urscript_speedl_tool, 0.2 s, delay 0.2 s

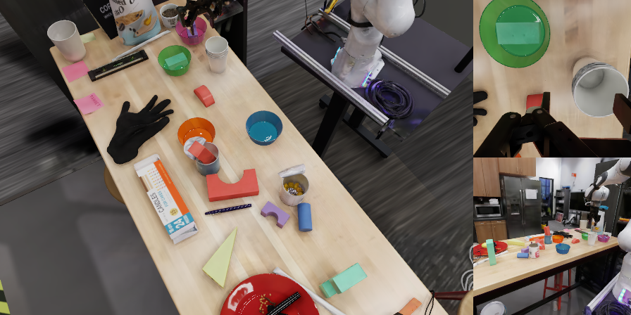R -113 792 868, -1 100 -2, 89 2 45, 67. Camera 976, 0 89 45, 100 0 0

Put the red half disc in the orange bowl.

speedl(in_tool([-0.126, -0.064, 0.042, -0.01, -0.01, -0.12]), a=5)
rq_move(62)
